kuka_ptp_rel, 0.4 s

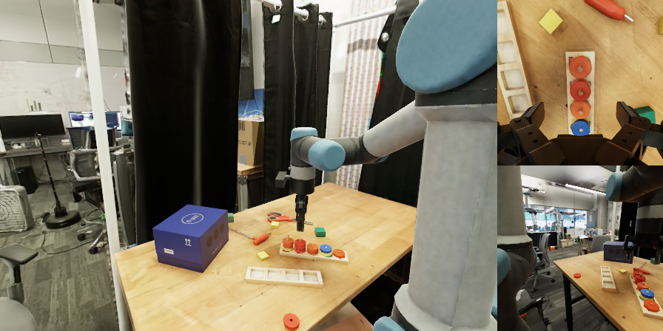R joints -210 -87 118 -120 -90 -62, 462 -115 115, 0 0 -100, 52 -85 0, 85. Camera 57 491 496, 71 -66 -25, -69 -72 -2

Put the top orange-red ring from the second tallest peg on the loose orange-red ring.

PTP_REL {A1 -0.01, A2 3.47, A3 3.37, A4 -6.95, A5 0.01, A6 0.00}
GRIP(52.0)
